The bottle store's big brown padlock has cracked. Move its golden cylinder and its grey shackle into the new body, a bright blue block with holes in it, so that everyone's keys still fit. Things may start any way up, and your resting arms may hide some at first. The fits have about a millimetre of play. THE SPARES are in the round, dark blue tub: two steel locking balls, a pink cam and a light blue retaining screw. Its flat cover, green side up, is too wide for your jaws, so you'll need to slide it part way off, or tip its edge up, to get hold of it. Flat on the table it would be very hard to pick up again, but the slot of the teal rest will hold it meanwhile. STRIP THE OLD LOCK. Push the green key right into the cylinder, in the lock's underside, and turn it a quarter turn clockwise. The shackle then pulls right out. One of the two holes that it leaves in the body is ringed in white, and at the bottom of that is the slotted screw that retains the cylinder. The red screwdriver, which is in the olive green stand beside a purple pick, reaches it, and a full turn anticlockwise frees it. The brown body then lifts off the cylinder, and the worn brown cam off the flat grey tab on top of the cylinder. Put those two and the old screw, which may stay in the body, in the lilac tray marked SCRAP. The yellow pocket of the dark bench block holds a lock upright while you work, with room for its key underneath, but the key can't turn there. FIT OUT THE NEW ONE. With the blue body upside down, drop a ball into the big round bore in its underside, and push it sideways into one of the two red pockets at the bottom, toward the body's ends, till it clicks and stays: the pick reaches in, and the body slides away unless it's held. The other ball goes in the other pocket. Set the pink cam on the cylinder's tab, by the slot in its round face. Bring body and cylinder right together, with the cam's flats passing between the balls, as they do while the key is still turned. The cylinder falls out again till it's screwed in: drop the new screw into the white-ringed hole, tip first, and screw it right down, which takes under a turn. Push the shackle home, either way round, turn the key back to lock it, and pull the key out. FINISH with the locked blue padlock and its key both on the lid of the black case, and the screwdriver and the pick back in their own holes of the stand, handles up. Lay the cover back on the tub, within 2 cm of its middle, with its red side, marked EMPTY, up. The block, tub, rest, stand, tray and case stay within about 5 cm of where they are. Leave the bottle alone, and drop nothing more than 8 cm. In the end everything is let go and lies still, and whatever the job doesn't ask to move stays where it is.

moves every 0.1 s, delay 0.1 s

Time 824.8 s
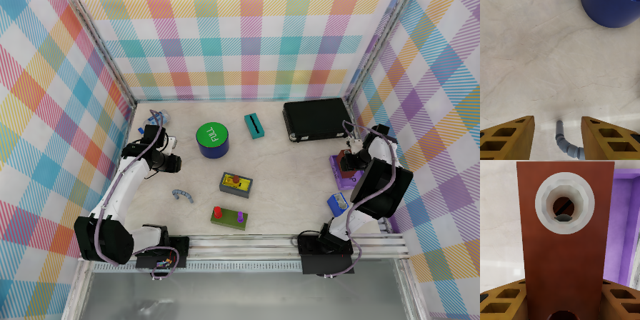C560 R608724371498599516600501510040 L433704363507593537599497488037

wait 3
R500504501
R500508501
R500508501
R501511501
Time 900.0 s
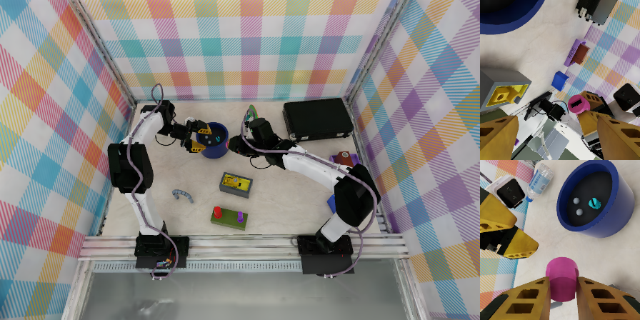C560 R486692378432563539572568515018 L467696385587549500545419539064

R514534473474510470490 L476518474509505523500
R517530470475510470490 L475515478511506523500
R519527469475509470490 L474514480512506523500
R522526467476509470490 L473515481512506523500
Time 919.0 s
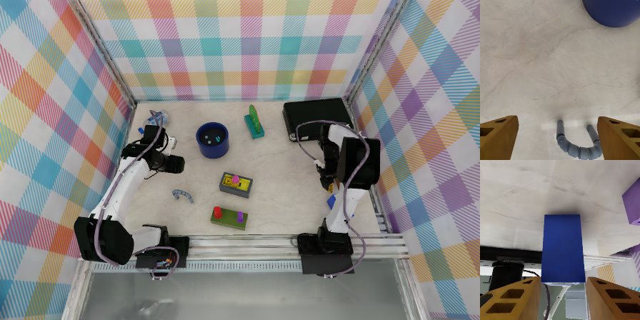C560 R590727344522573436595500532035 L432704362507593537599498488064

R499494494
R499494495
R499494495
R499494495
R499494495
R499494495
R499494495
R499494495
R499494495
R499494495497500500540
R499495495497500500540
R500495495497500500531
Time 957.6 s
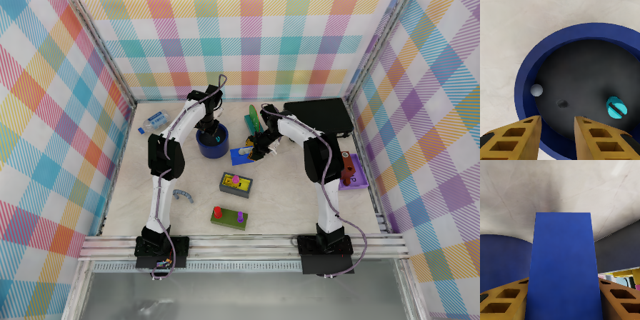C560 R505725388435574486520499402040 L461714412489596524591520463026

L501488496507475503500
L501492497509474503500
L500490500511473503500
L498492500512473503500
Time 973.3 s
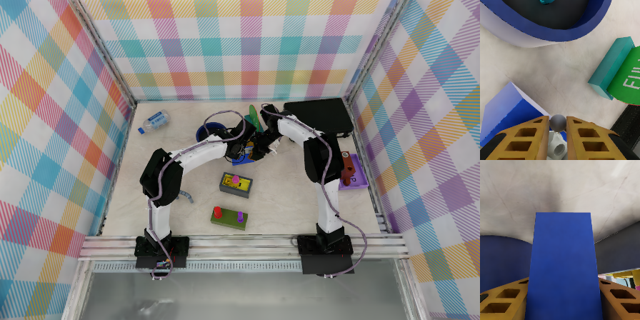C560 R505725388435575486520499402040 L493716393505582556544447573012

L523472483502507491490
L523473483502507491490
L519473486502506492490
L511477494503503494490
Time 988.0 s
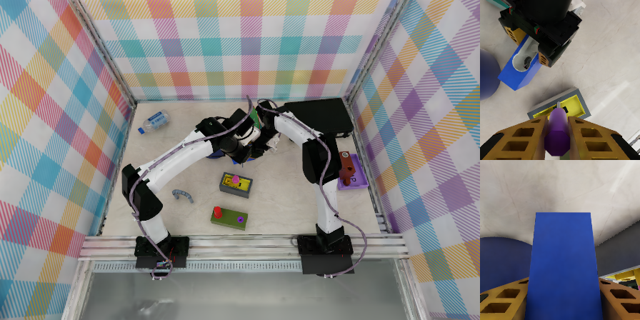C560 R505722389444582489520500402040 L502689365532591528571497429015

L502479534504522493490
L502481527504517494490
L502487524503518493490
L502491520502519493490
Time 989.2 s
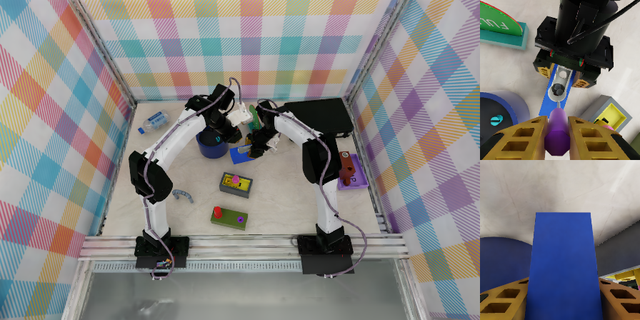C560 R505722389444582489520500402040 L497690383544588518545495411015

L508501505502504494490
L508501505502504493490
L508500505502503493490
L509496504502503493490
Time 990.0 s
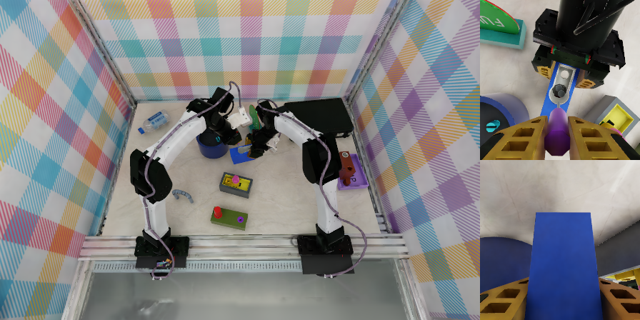C560 R505722389444582489520500402040 L497694384546587517544495410015

L507491501502502495490
L505492501501501496490
L502494501
L501495500
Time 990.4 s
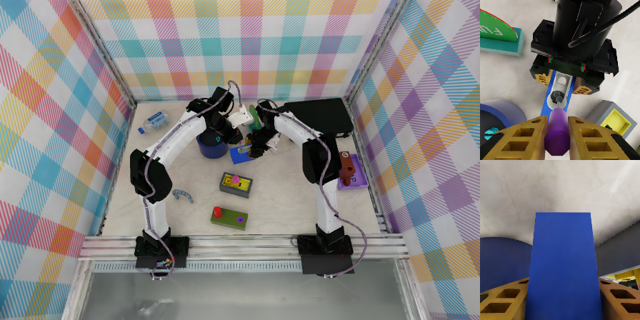C560 R505722389444582489520500402040 L499693385549585517542493410015

L500495500
L500495500
L500496500
L500496500
L500496500
L500496500
L500496500
L500496500
L500496500
L500496500
L500497500
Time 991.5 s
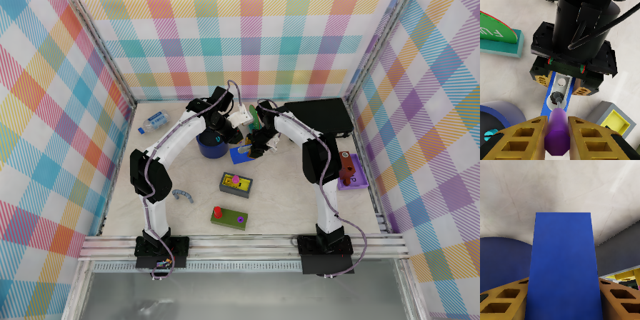C560 R505722389444582489520500402040 L499692385550585517542493409015

L500498500
hold
hold
hold
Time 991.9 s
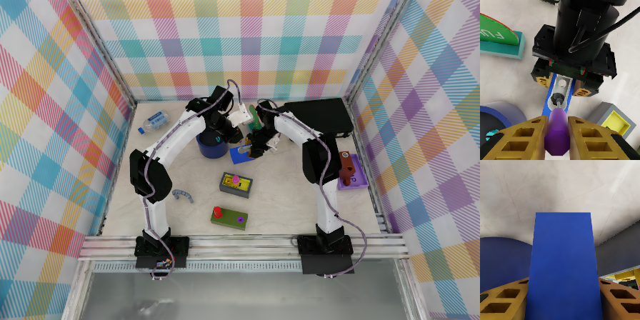C560 R505722389444582489520500402040 L499692385550585517542494409015

hold
L496508501
L493516503500500499490
L494526504
L496531504
L500524504
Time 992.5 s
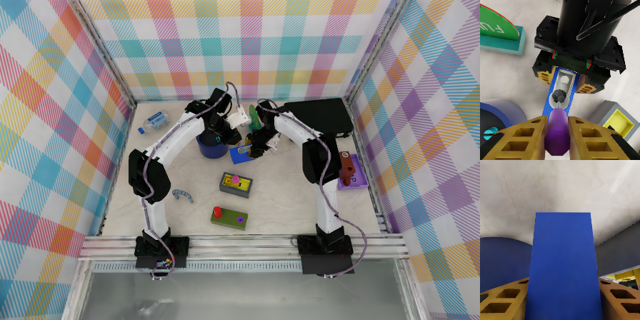C560 R505722389444582489520500402040 L497697385549585517544493410015

L503519504502502498490
L502518504502502498490
L501517502
L501516501
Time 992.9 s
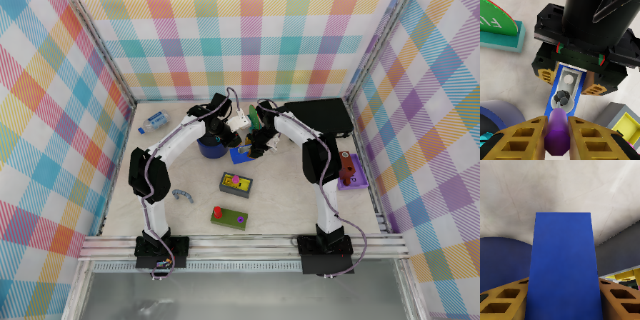C560 R505722389444582489520500402040 L498701386550585518543493410015

L501515501
L500516501
L500514500
L500514500
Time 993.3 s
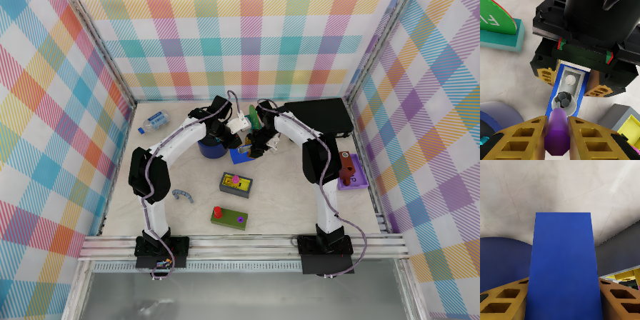C560 R505722389444582489520500402040 L498704387550584518543494410015

L500515500
L500518499
L500516499
L500513499
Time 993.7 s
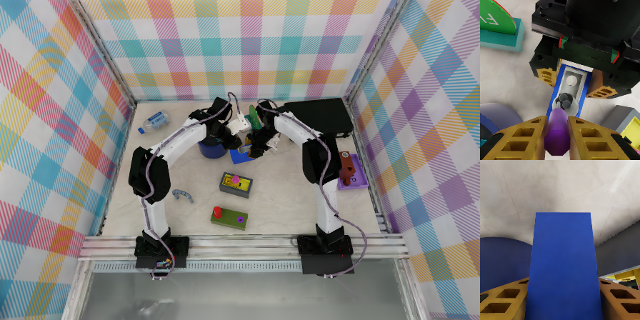C560 R505722389444582489520500402040 L498705387551584519543494410015

L500511499
L500512498
L499512498
L499510498
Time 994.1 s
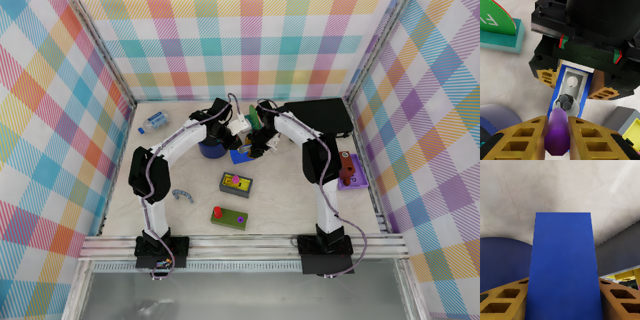C560 R505722389444582489520500402040 L498707387551584519543494410015

L500506499
L500504500
L500503500
L500502500
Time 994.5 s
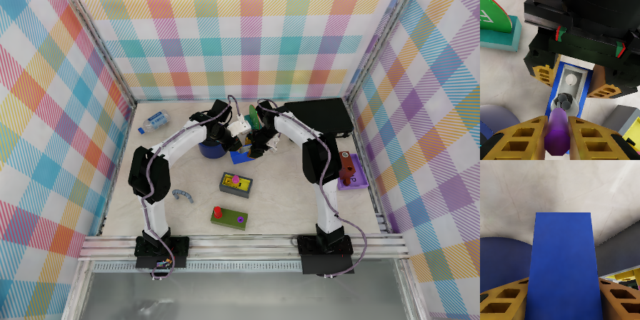C560 R505722389444582489520500402040 L498707387551584518542494409015

L500502500
L500502500
L500502500
L500502500
L500502500
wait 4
L502502499
L504503497
L507503497
L508503498
L507503499
L507503499
L506503499
L506503500
L505502500
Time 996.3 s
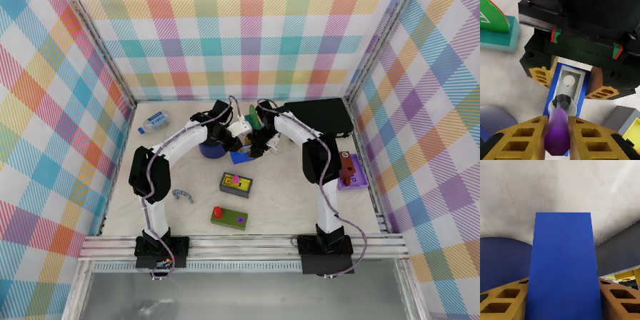C560 R505722389444582489520500402040 L499708386552584518541493409015

L502501501
hold
hold
hold
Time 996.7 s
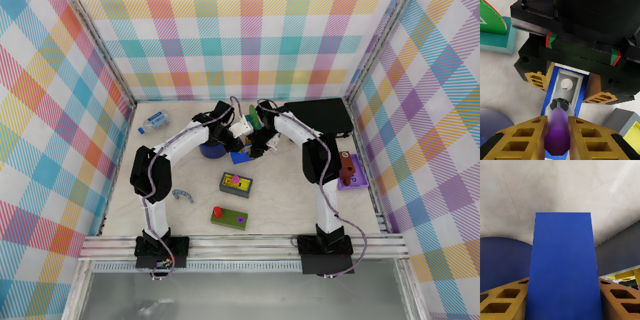C560 R505722389444582489520500402040 L500708386552584517542493409015

hold
hold
hold
hold
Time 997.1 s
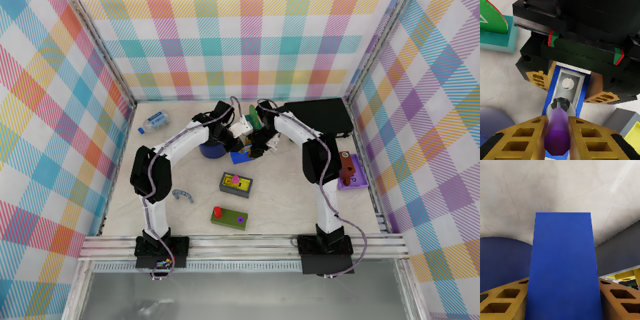C560 R505722389444582489520500402040 L500709386551584518542494410015

hold
hold
hold
hold
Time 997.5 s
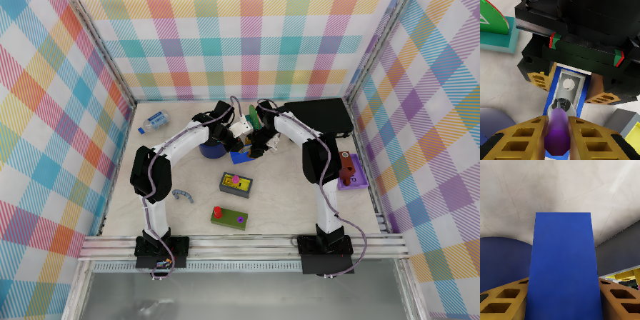C560 R505722389444582489520500402040 L500708387551584518542494410015

hold
hold
hold
hold
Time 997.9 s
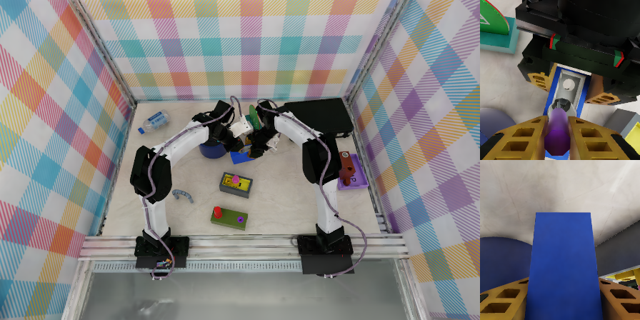C560 R505722389444582489520500402040 L500708387551584518542494410015

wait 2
L498500497
L496501495
L493501495
L490501494
L489501494
L487501494
L486500493
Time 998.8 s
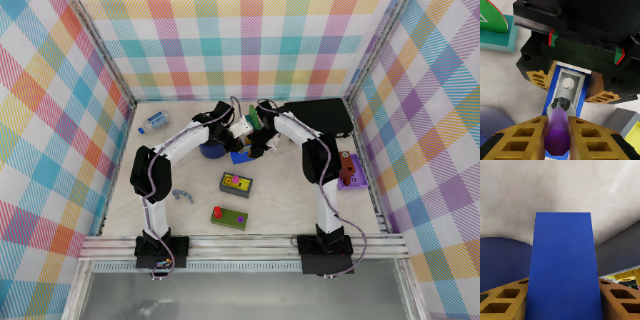C560 R505723388444582489520500402040 L500709386551584518542494410015

L486500493
L486499493
L487499494
L488499494
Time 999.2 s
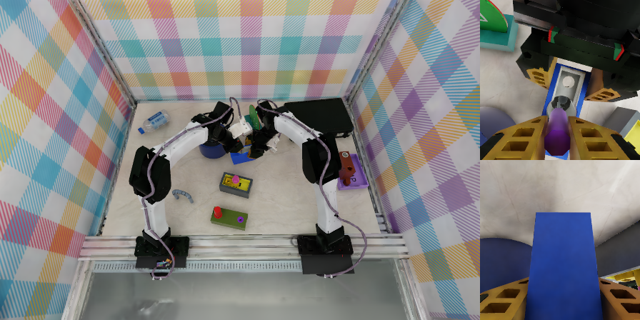C560 R505723388444582489520500402040 L499709386552584518542494409015

L488499494
L488499494
L489499494
L492499496
R502500502 L495500497
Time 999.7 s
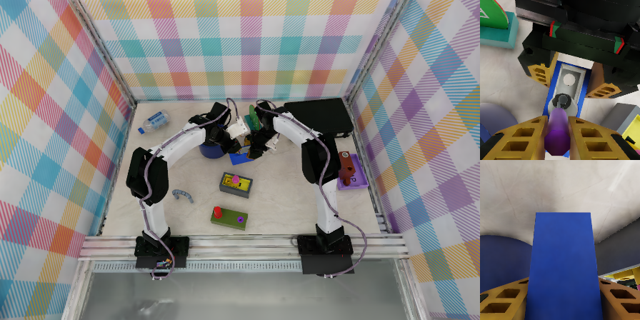C560 R504723388444582488521500402040 L497709385552584518542494409015

R502500502 L499500498
R502500502 L501500498
R502500501
R502500501
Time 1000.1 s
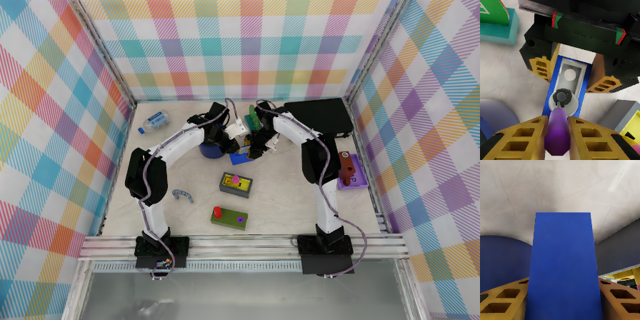C560 R504723388444582488521500402040 L496709385551584518542494409015

R502500501
R502500501
R502500501
R502500501
R502500501 L504499501
R502500501 L507497502
R501501501499500505490 L509497502499500505490
R500502501498500512490 L512496503498500511490
R499503499497500517490 L513498505497499517490
R495499499497499522490 L510507505495499520490
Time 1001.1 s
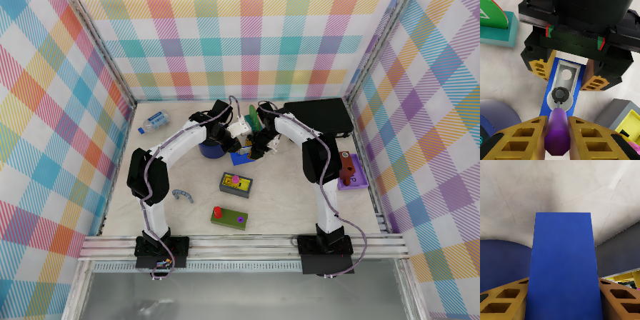C560 R507726388440579487518497402040 L499704385546587518541497409015

R487492498498497525490 L505515502493498523490
R483488498499496527490 L501517501493497524490
R482487498499496528490 L500516500493496525490
R484489497498497529490 L500516499493497525490
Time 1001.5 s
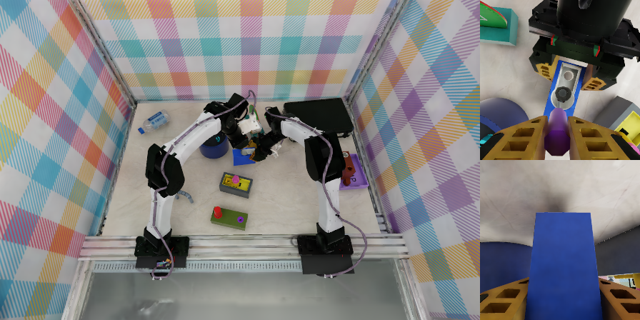C560 R506728388427566485518498402040 L503705386529595514540502408015

R485489497499497523490 L497516498494497519490
R486489496499497517490 L494517496495497514490
R486488497500496512490 L491516495495497509490
R488490496499497509490 L494513499497497507490
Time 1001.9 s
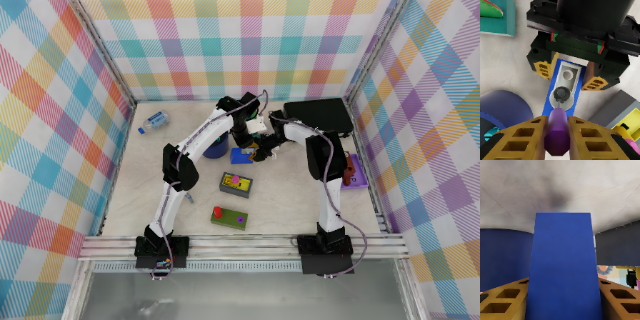C560 R505727388418556485518501402040 L504705386518598512540504409015

R490493495498497507490 L495514500497497506490
R491494495498497507490 L496514501497498506490
R492495495498498506490 L497514500498498505490
R494497496498498504490 L498509500499499503490
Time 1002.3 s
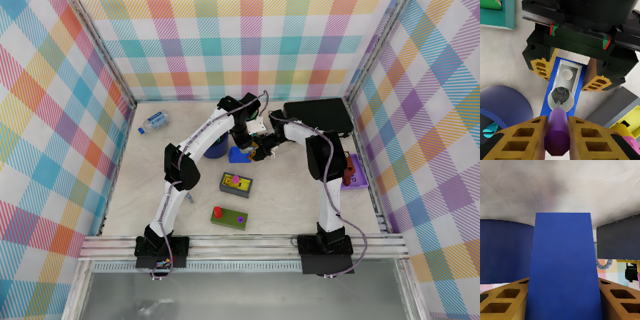C560 R503726388416552484519501402040 L502708386513599510542504409015

R496499497499499503490 L500503500
R498501498 L503501500
R499502498 L503501500
R499502498 L503501500
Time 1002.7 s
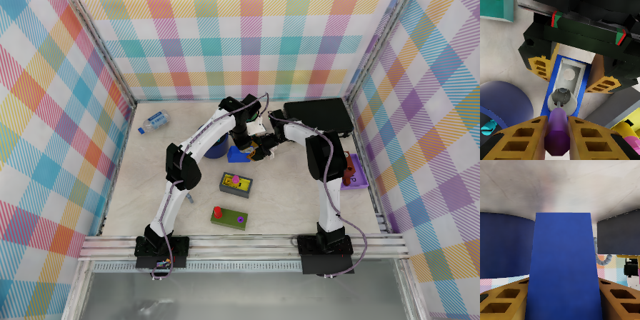C560 R503725388415550484520502402040 L501709386511599511542505410015

R500502498 L503501500
R500502499 L503501500
L503501500
L503500501
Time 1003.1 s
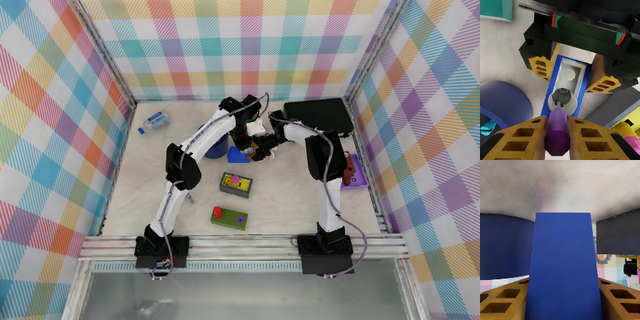C560 R503725388415550484519501402040 L502709386511599510542505409015

L503499501
L502498502
L502498501
L505500501
L509502502
L508502502
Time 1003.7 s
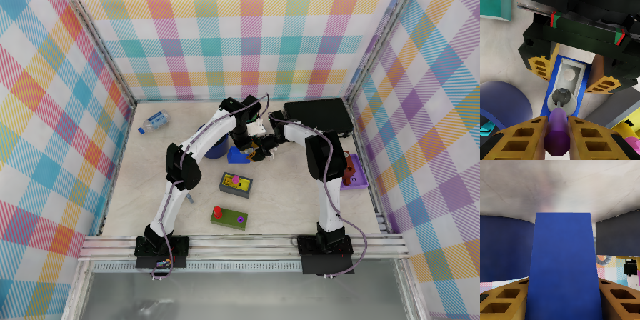C560 R503726388415550483519500402040 L502710386511599510542505409015

L511503503
L511501503
L511501504
L510500502
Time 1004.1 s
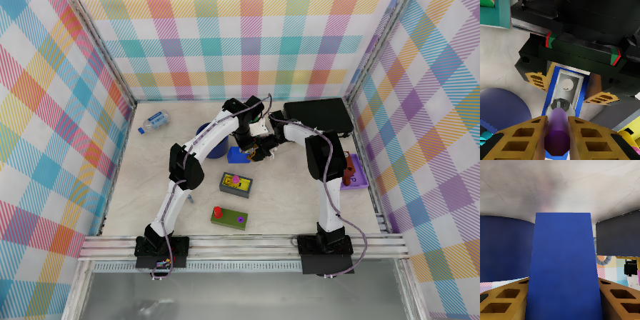C560 R503726388415550484519500402040 L505711387512599511542505409015

L509500500
L511500500
L509500499
L508500498
